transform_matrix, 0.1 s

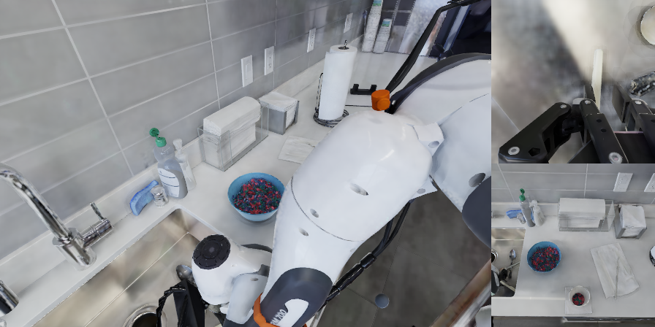R 395 452 -141, 1 1 -100, 99 -16 1, 26. Camera 156 507 584, 67 -39 -63, -53 -85 -4
matrix: 0.160 0.987 0.012 0.395 0.987 -0.160 0.011 0.452 0.013 0.010 -1.000 -0.141; gripper: 0.026

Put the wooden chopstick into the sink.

matrix: 0.160 0.987 0.001 0.390 0.987 -0.160 -0.004 0.444 -0.003 0.002 -1.000 -0.094
